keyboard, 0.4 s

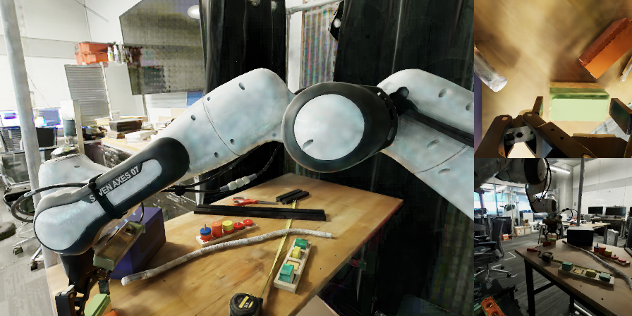R -332 443 448, 1 100 0, -5 0 -100, 76. Camera 471, -1 25 97, 100 5 0

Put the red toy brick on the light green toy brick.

> d2 r3
